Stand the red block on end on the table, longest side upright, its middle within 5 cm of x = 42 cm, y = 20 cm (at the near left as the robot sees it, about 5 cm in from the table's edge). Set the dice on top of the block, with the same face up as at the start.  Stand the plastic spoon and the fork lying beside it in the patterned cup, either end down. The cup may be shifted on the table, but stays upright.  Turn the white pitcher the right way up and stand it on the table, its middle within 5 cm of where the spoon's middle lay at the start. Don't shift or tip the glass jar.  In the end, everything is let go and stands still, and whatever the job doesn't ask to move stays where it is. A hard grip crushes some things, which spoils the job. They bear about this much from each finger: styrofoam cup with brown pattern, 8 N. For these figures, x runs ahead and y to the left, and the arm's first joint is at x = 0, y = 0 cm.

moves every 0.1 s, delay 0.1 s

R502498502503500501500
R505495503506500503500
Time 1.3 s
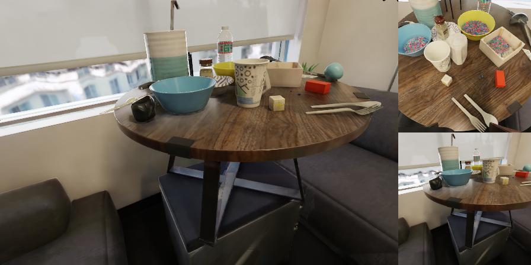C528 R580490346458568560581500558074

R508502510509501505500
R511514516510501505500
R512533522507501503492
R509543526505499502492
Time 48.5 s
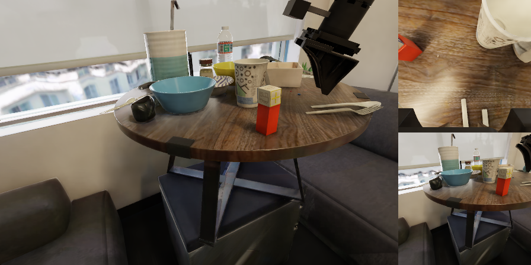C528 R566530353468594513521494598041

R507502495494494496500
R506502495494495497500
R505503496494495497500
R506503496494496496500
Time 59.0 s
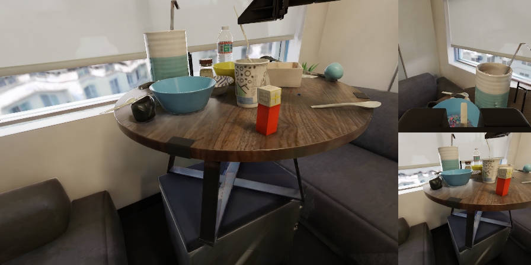C528 R521497378403504526526501597008

R499513503504501502493
R499506504505501503493
R499507504505501503493
R500511503503501502493
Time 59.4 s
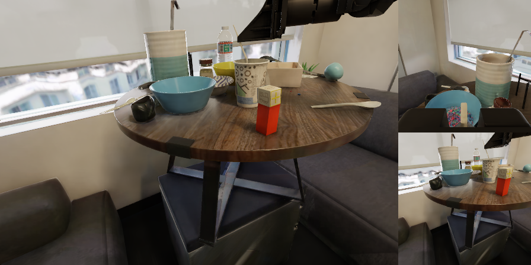C528 R521504379403503526526501597008

R500512503
R500509503
R500506503
R500505503
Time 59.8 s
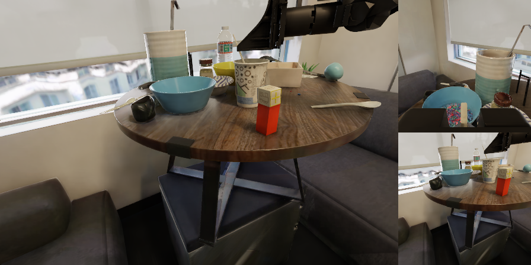C528 R521509379403503526526500597008

R500506503
R500504503
R500503502
R500502502
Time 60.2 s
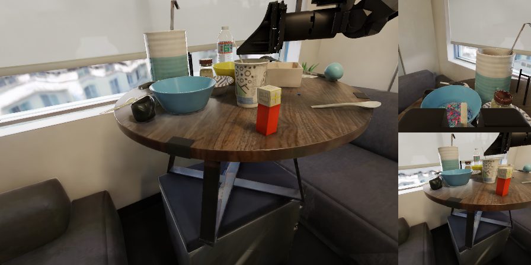C528 R521511379403502526526500597008

R500501502
R500502502
R501503502
R501502502
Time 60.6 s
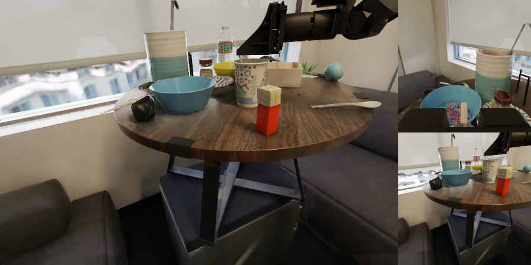C528 R521511379403502526526499597008

R500502502500501500525
R500502502500501500525
R500501502500501500522
R500501502
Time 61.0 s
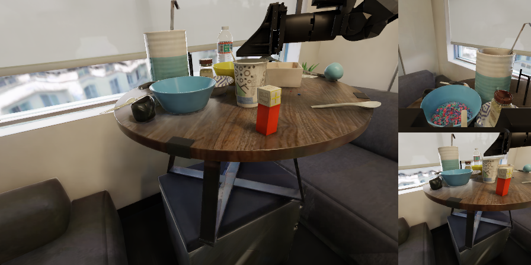C528 R521512379403502526526499597031

R500500502
R500500502
R500500502
hold
hold
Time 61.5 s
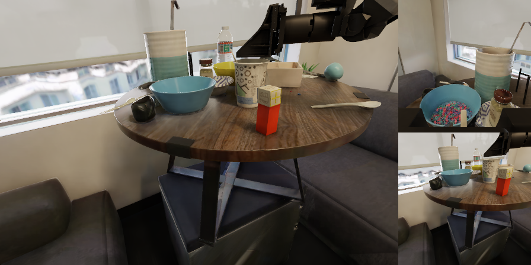C528 R521512379404502526526500597032

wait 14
R503485499502500501500
R505472498505500503500
R511467496505500503500
R517461494505500503500
R525459491505500501500
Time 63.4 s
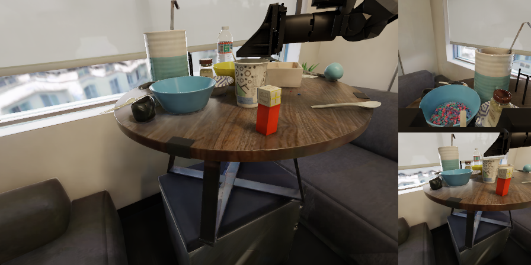C528 R521511379404501527527499596032

R530462488503499499500
R536472490501499494500
R538483490499499488500
R537495488496498481500
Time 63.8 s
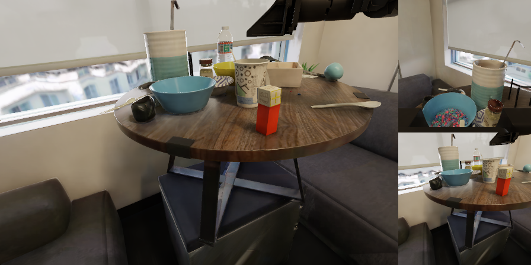C528 R528500378404500529529496596032

R537503484494496476500
R537510483493496473500
R538511484492495471500
R538518484491496471500
